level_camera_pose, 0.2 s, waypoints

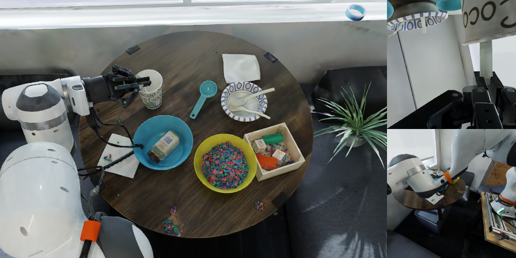R -140 640 485, 89 25 38, -33 -22 92, 9. Camera 796, 0 89 46, 100 0 0
R465660371589525538467478592009

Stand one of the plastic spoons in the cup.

R465661372588524540466477591000
